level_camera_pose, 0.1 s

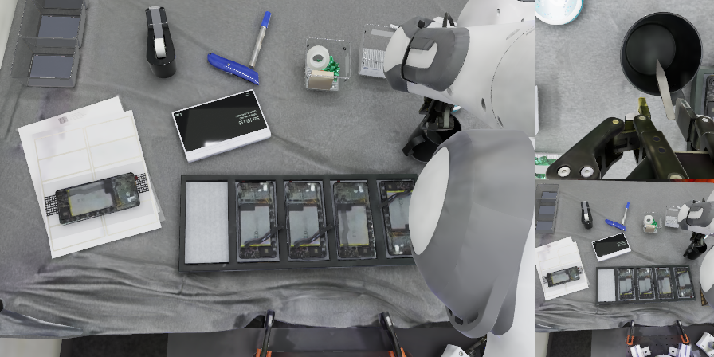R 366 759 419, 7 100 -1, -5 -1 -100, 31. Camera 899, 6 93 35, 100 -7 0
R591690355507600499495499400031

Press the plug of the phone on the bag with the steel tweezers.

R591690355507600499495499400029
